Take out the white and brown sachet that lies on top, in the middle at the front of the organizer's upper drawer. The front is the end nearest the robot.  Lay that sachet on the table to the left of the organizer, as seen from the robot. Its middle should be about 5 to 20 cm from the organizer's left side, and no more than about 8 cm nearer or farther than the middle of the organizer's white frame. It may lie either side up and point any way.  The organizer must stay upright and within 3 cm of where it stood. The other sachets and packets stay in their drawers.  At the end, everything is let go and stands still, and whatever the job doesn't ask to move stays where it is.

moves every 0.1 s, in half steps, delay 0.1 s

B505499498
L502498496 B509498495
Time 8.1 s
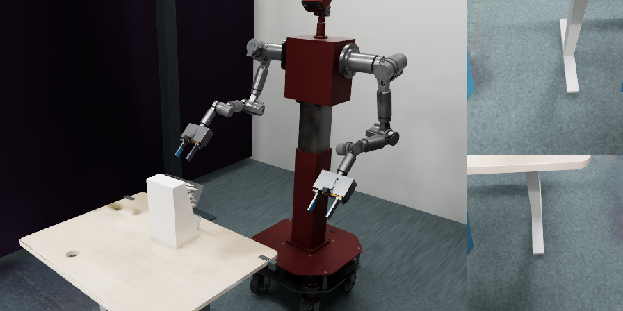C520 R436699780450569447429502571074e514659871 L578712659448567447429502571075e666661743 E500543

L502496496 B514497492
L501498496 B517497491
B518496491
B518496490
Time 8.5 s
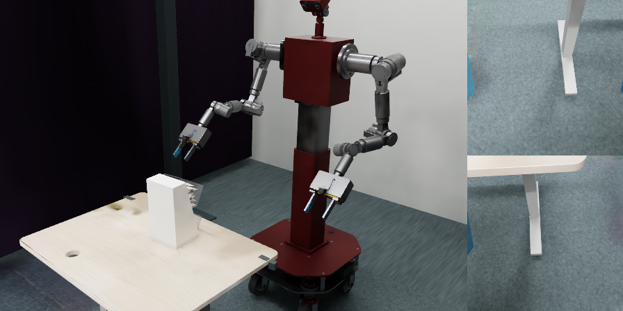C520 R434699780449569448430502571074e512659870 L574712657447567447430502571075e663661740 E500543

B518496490
B518496490
B518496490
B518496490
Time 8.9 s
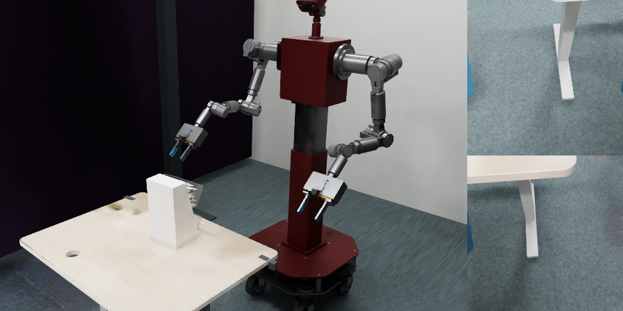C520 R429699780448569449431502573074e509659869 L567712655446567448432502573075e657661736 E500543

B517496490
B517497491
B517497490
B518497491
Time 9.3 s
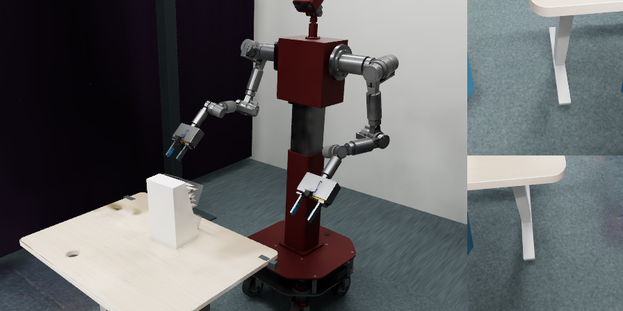C520 R424699781447569450433502574074e507659868 L560712653445567449433502574075e652661732 E500543

B518496490
B518496490
B518496490
B518496490
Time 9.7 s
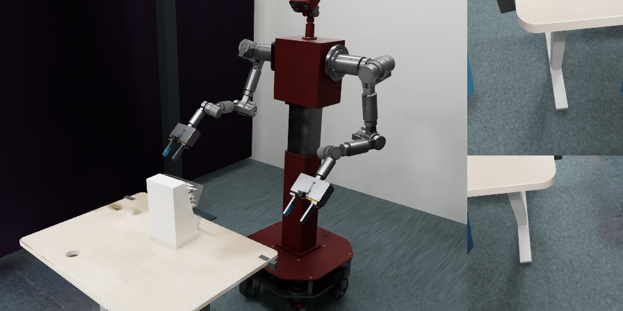C520 R420699781446569451434502575074e504659866 L553712650444567450434502575075e647661728 E500543

B518496490
B518496490
B518496490
B517496490
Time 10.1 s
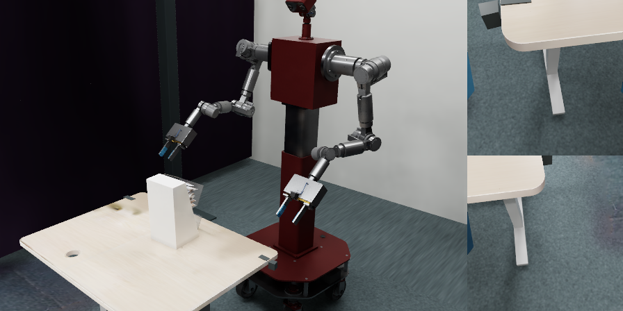C520 R415699782445569452436502577074e501659865 L545712649443567451436502577075e641661724 E500543

B517496491
B517496491
B518497490
B518497490
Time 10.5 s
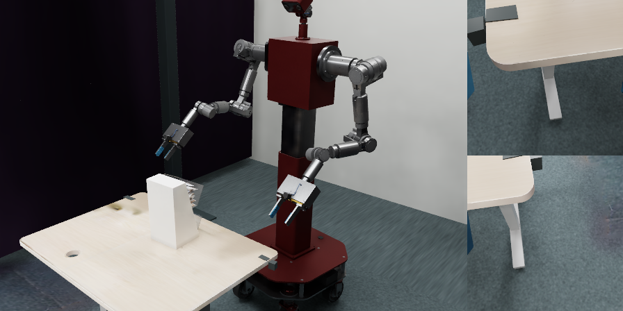C520 R411699783444569453437502578074e498659865 L538712647442567452437502578075e635661721 E500543

B518497490
B518496490
B518496490
B518496490
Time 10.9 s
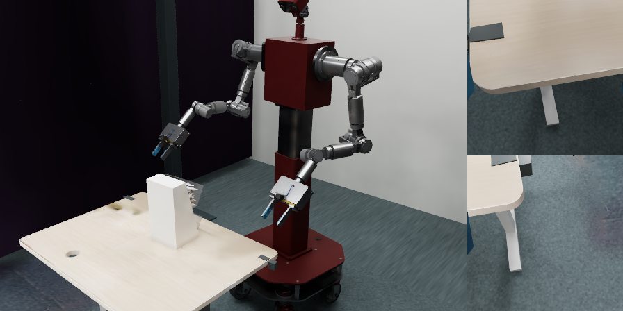C520 R406699784443569455439502579074e495659864 L531712645442567454439502579075e630661717 E500543

B518496491
B518496490
B518496491
B518496490
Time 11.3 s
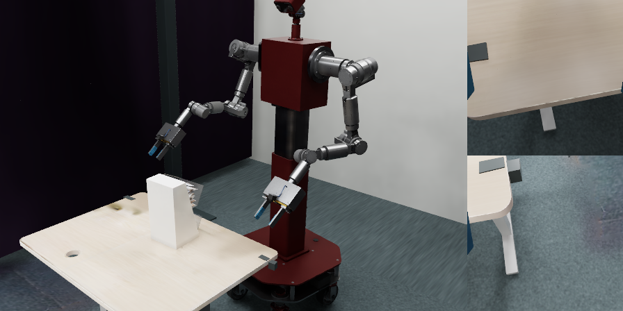C520 R402699785442569456440502580074e492659863 L524712644441567455441502580075e624661714 E500543

B517496490
B517496490
B517497490
B518497490
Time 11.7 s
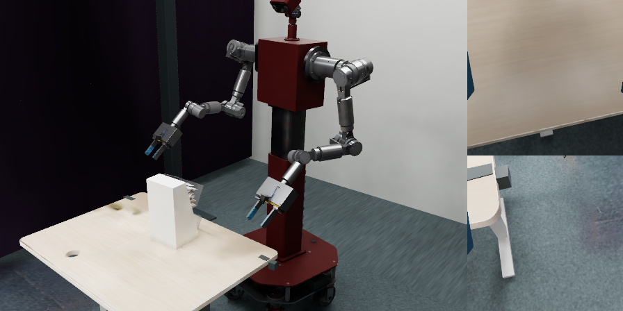C520 R397699786442569457442502581074e489659862 L516712642440567456442502582075e618661710 E500543

B518497490
B518496490
B518496490
B518496491
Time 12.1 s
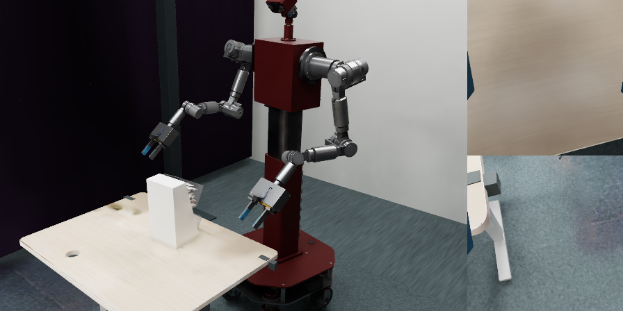C520 R393699787441569458444502583074e486659861 L509712641439567457444502583075e612661707 E500543

B518496491
B518496491
B518496490
B518496490
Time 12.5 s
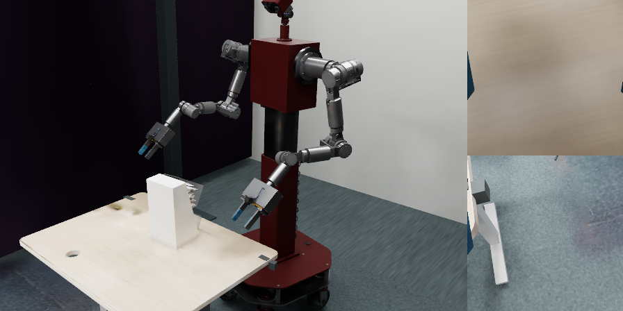C520 R388699788440569459445502584074e483659861 L502712640438567458445502584075e606661704 E500543

B518497490
B518497490
B513498493
B508498496
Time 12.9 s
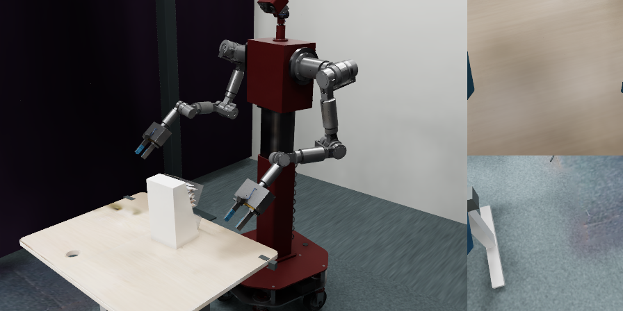C520 R384699789439569460447502585074e480659860 L495712639437567460447502585075e600661701 E500543

hold
hold
hold
hold
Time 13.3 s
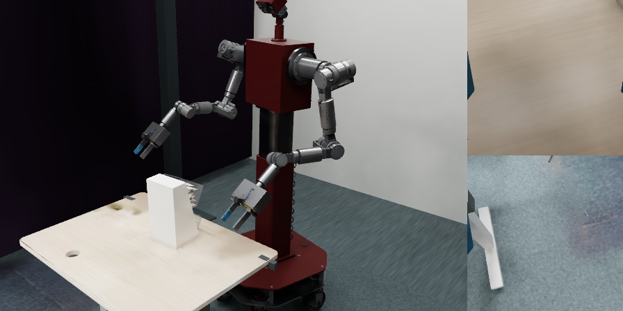C520 R383699790439569461447502585074e479659860 L493712639437567460447502585075e598662701 E500543

L500486507
L499470513500498500500
L496450524501494498500
L495430533501492498500
L494414539502492501500
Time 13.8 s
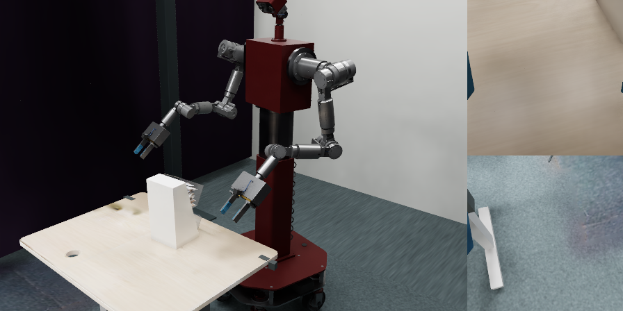C520 R383699790439569461447502585074e479659860 L492703642438567458445501583075e595662704 E500543

L495410544502490501500
L487408549501488498500
L479412551501490498500e436494514
L461416556503488499500e428490501
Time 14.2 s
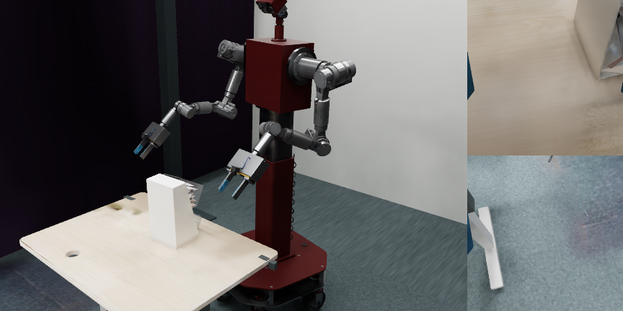C520 R383699790439569461447502585074e479659860 L490685652442568454438501579075e585661713 E500543

L449428560501488498500
L437440557500488500500
L426452559502488501500e414470504
L419468555500490500500e419466488
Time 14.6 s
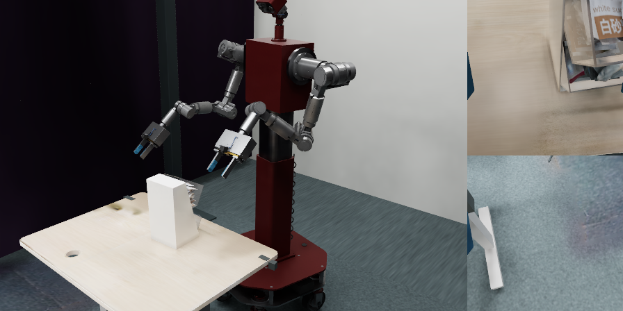C520 R383699790439569461447502585074e479659860 L479671665448569450431500573075e568657716 E500543

L419480548498492499500
L430488538500492500500
L441494533500494500500e447468471
L457498522500496500500e462476466
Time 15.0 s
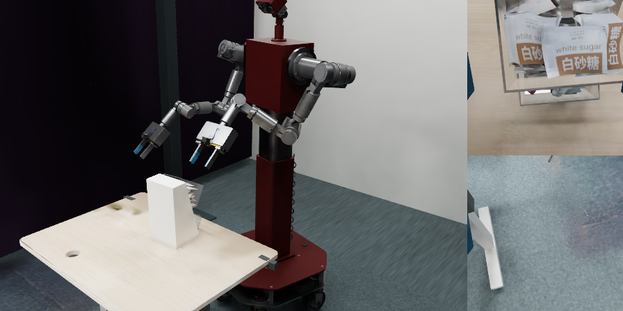C520 R383699790439569461447502585074e479659860 L463667675451569447426500568075e554650715 E500543

L470498514
L486498507
L496498502e494496491
Le497498491
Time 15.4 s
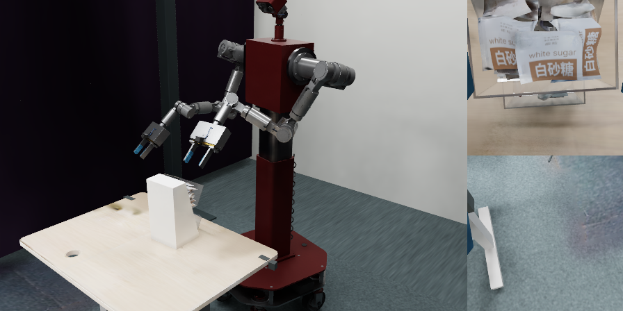C520 R383699790439569461447502585074e479659860 L458667677452569446425501567075e549647712 E500543

hold
hold
hold
L495510497505498496493
L491520492509496494493
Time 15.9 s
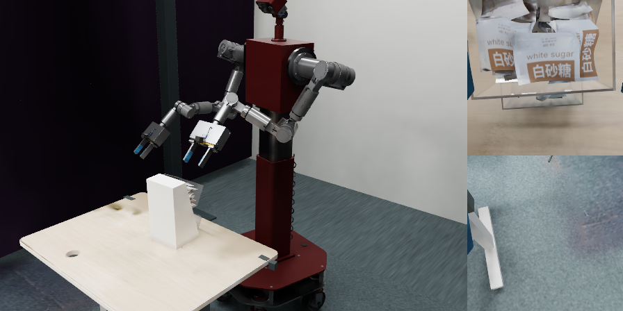C520 R383699790439569461447502585074e479659860 L458668677453570446425501566073e548646710 E500543

L485534486514492490500
L480546483516490486500e462464456
L480542483516492486500e464462453
L482538479513494487500
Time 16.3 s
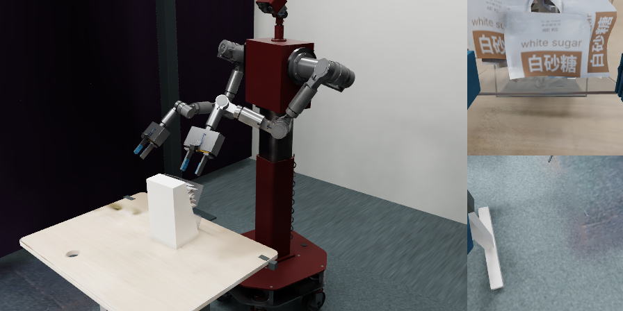C520 R383699790439569461447502585074e479659860 L455676674462579452421501562068e542641706 E500543

L484532485508496495500
L489528488
L494522491e499494461
L496512495e498490456
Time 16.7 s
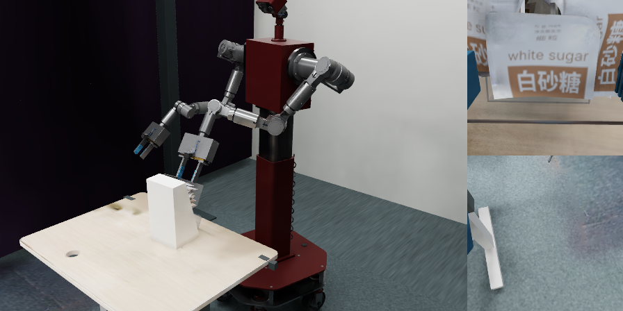C520 R383699790439569461447502585074e479659860 L452683671466582455420500560068e539637702 E500543

L497508493
L499508494
L499504497
Le498494484
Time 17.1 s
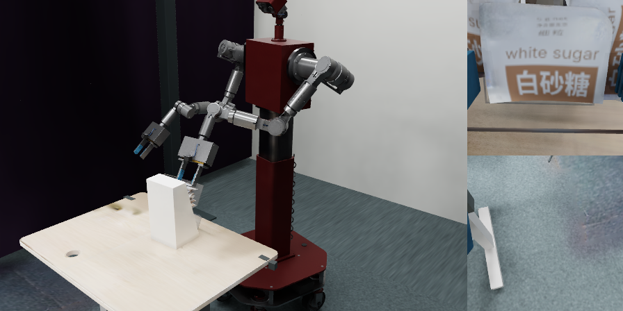C520 R383699790439569461447502585074e479659860 L451685670466582454420501560068e539636697 E500543

Le498494484
hold
hold
hold
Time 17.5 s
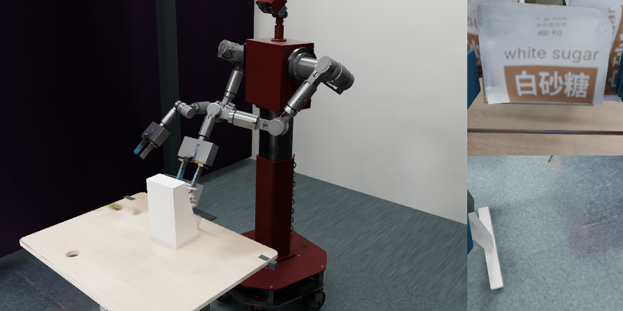C520 R383699790439569461447502585074e479659860 L451685670466582455420500560068e539636695 E500543

hold
L500500500500500500474
L500500500500500500474
L500500500500500500490
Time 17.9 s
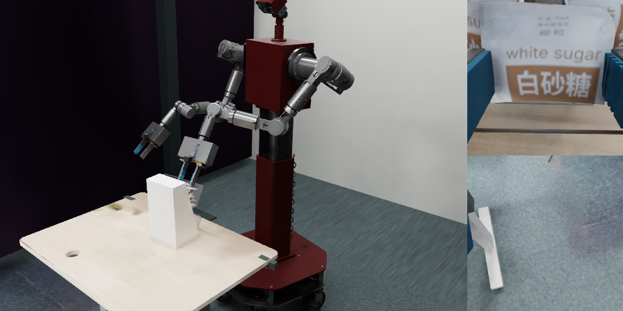C520 R383699790439569461447502585074e479659860 L451685670466582455420500560053e539636695 E500543

L500500500500500500491
L500500500500500500491
hold
L503484499
L504468500
L506452502
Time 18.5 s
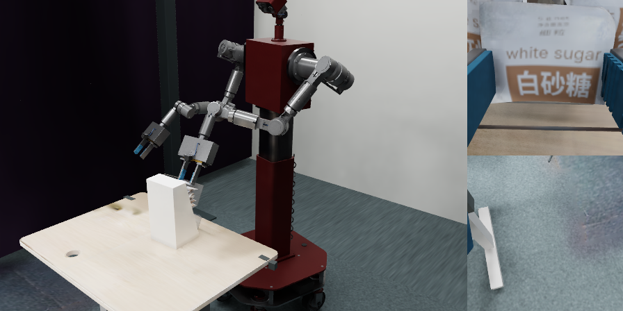C520 R383699790439569461447502585074e479659860 L452683670466582455420500560052e539635695 E500543

L509442501e489476469
L507450500e488474464
L506458499
L502478501
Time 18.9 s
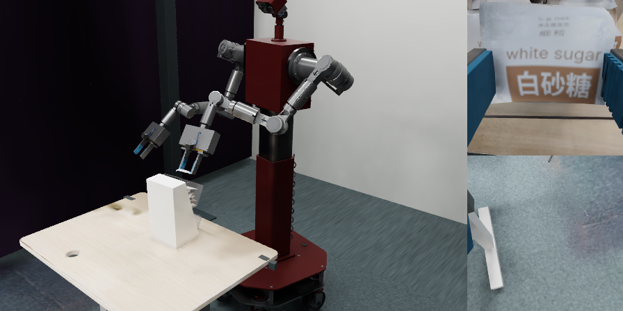C520 R383699790439569461447502585074e479659860 L453672670466582454420500560052e537632690 E500543

L500494500
hold
hold
L515498481501502498490
L527496462
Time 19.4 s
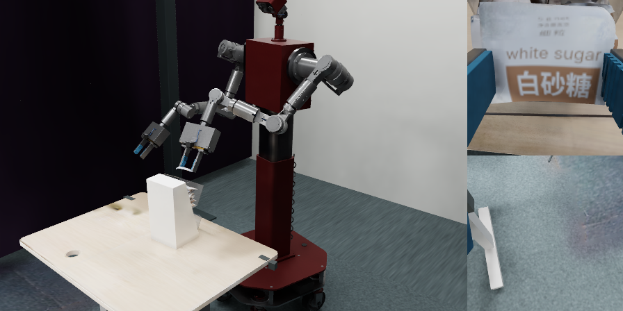C520 R383699790439569461447502585074e479659860 L454670670466583455420500560052e537631689 E500543

L545494438503502495490
L557490423506504494490e541506429
L561494413506504494490e550506425
L565498406506506494490
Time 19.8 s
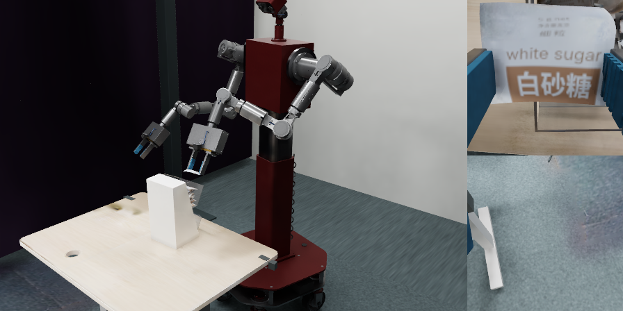C520 R383699790439569461447502585074e479659860 L463669657467585458422501563052e544633678 E500543

L562516411506504494490
L562536411506504494490
L549562427509506494490
L539582439510506492490
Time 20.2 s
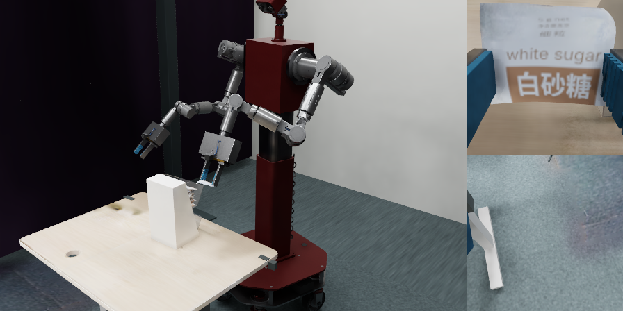C520 R383699790439569461447502585074e479659860 L476674638469588464425501566052e556635666 E500543

L524598459508504491490
L513608473507504493490
L503610488507504493490
L498610496506502494490
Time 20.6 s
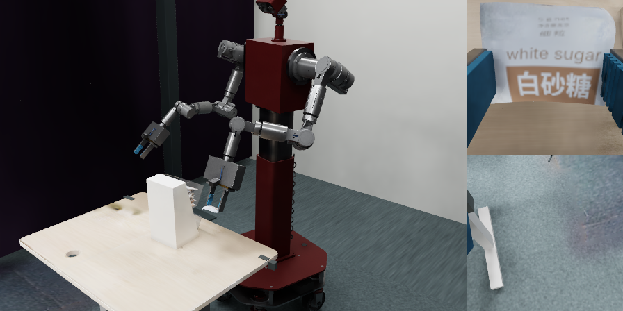C520 R383699790439569461447502585074e479659860 L480695630474592470428502569052e562637664 E500543

L497608498508504495490
L497604498506504494490
L495590497505502496490e468496524
L493574500504502498490
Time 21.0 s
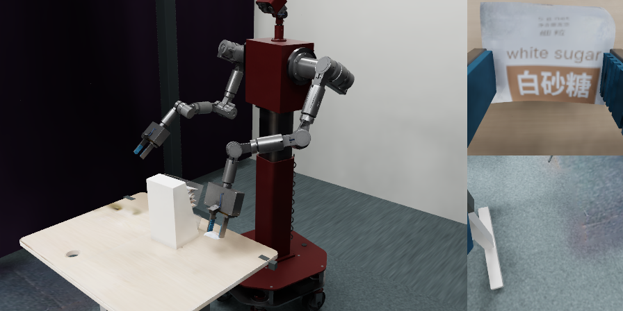C520 R383699790439569461447502585074e479659860 L481719629478594476429502571052e558638668 E500543

L494552498503502499490
L496536500503502499490
L496524500
L496514500
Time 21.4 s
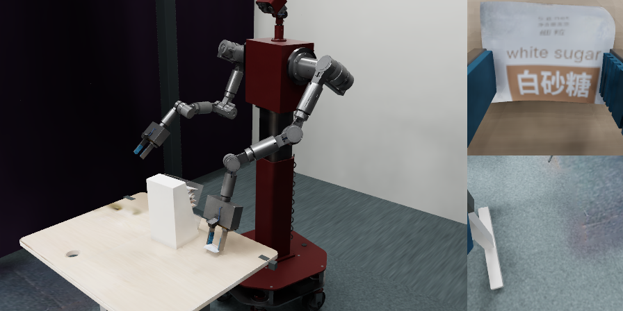C520 R383699790439569461447502585074e479659860 L480730629479595478430501572051e552636671 E500543

L500506500
hold
hold
hold
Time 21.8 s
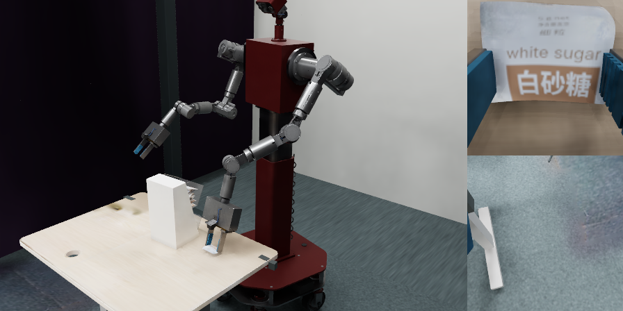C520 R383699790439569461447502585074e479659860 L479731629478595478430500572051e550634671 E500543

hold
L500500500501500498523
L500498500501500498523
L500484504499500502509
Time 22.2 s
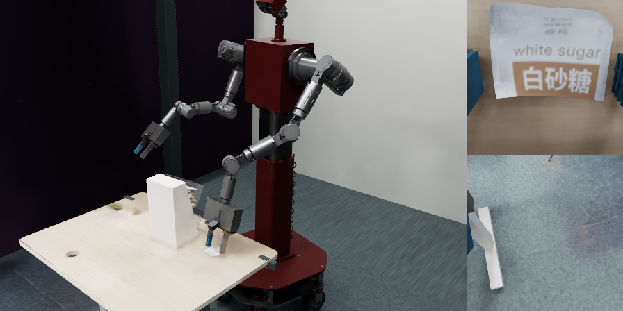C520 R383699790439569461447502585074e479659860 L480732629479595478430501572069e551635671 E500543

L507478507496500502500
L517458511494502506500
L525442516491500506500
L527438517491500506500
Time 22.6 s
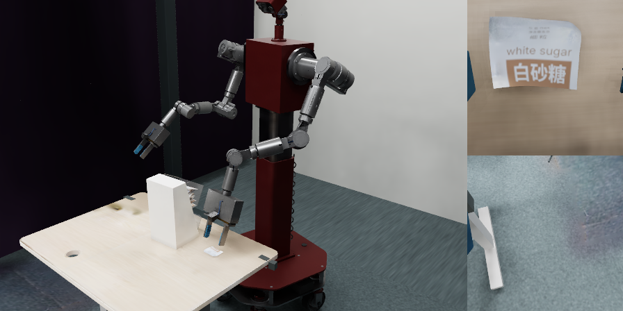C520 R383699790439569461447502585074e479659860 L480723631474593475431500572073e560641670 E500543

L522442517491500506500
L518454512494500506500
L515466510496500502500
L507484504
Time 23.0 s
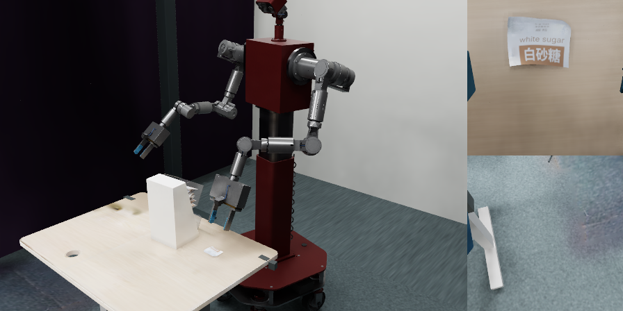C520 R383699790439569461447502585074e479659860 L484711634469590470431500572073e570646670 E500543

hold
hold
hold
hold
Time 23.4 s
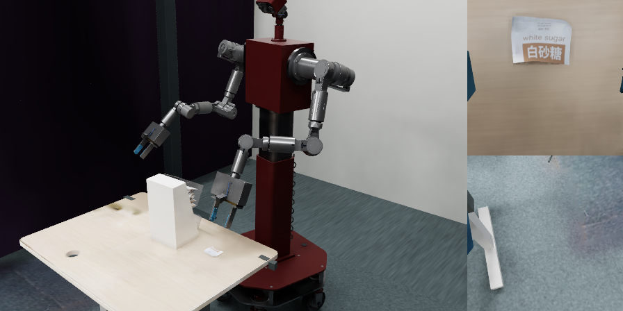C520 R383699790439569461447502585074e479659860 L485709635469590470430501572073e571647670 E500543

hold
hold
hold
hold
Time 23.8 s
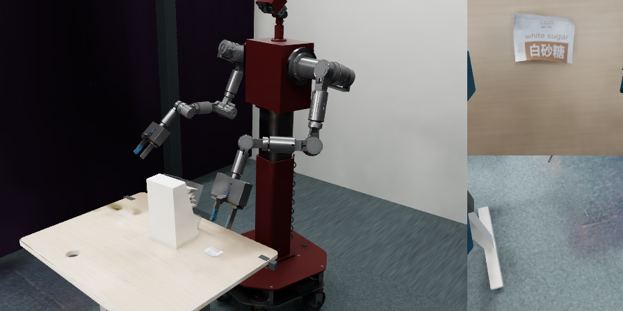C520 R383699790439569461447502585074e479659860 L485710635470590469430501572073e571647670 E500543

hold
hold
hold
hold
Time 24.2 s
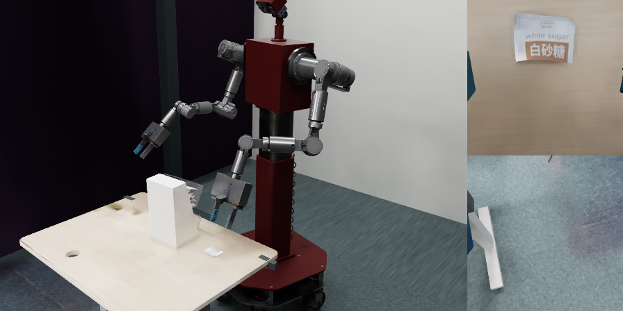C520 R383699790439569461447502585074e479659860 L485710635470590469430501572073e571647670 E500543

hold
hold
hold
hold
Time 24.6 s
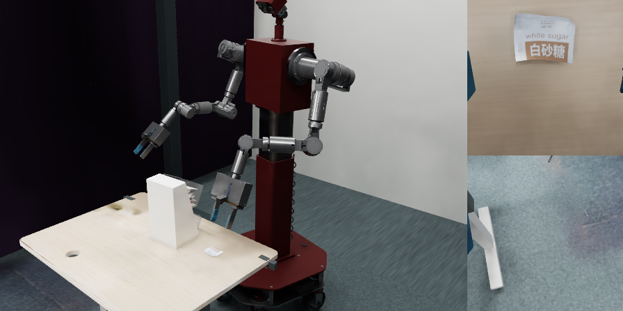C520 R383699790439569461447502585074e479659860 L485710635470590469430501572073e571647670 E500543

done
